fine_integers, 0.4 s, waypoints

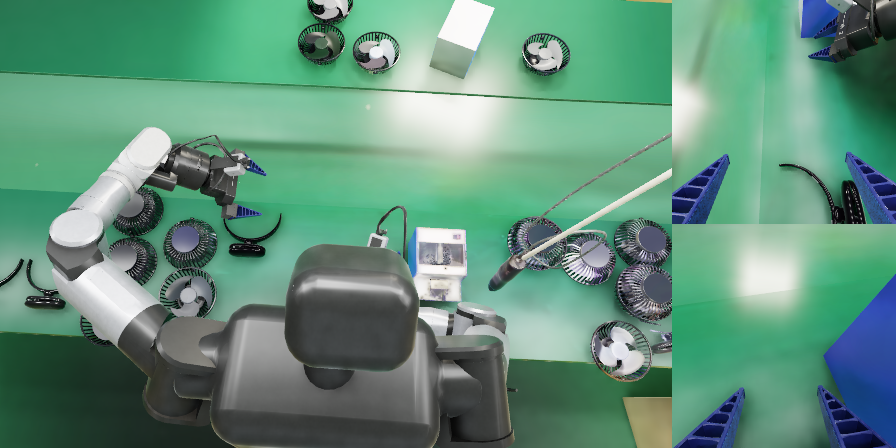R 342 -131 25, 73 -32 -60, -29 -94 15, 62. L 418 190 191, 0 -79 -62, -100 1 -1, 102. Camera -35 -11 1271, 34 1 -94, 6 -100 0
34181,-13097,2456,25814,-2905,12310,6178,41770,19028,19098,16712,-16879,8241,10196

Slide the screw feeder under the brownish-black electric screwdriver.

33661,-13404,2696,25478,-2790,11844,6158,41788,19043,19096,16705,-16881,8245,10340
